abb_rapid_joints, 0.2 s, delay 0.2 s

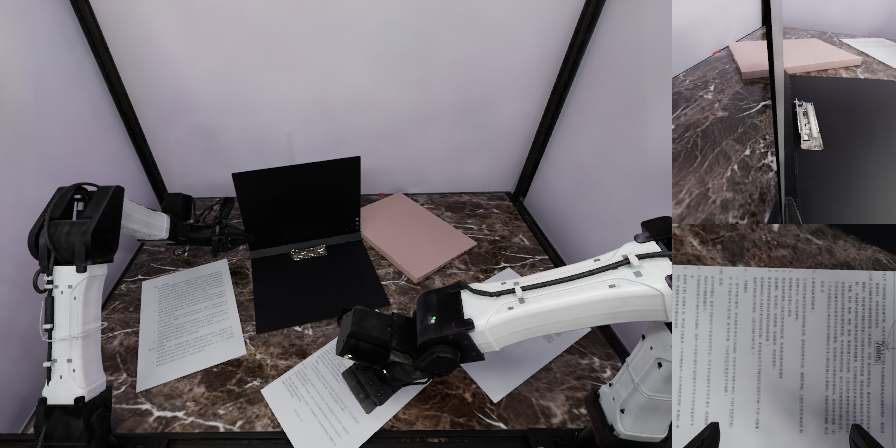R joints 83 97 65 -39 17 39, 107 -45 77, 33 26 -91, 62 -78 0, 77. L joints 0 130 81 1 71 44, 481 242 63, 21 -94 -26, -97 -24 7, 1. Camera -185 2 657, 77 1 -64, 0 -100 -2
T_ROB_R: MoveAbsJ [83.4,97.1,65.0,-38.9,16.9,39.1], vmax, fine, tool0;
T_ROB_R: g_MoveTo 77.1;
T_ROB_L: MoveAbsJ [0.0,130.2,81.0,1.3,71.0,44.1], vmax, fine, tool0;
T_ROB_L: g_MoveTo 1.1;

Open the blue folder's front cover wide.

T_ROB_R: MoveAbsJ [74.4,88.2,55.5,-33.7,14.7,30.2], vmax, fine, tool0;
T_ROB_R: g_MoveTo 46.5;
T_ROB_L: MoveAbsJ [-3.4,135.0,90.4,4.0,65.8,45.2], vmax, fine, tool0;
T_ROB_L: g_MoveTo 0.0;
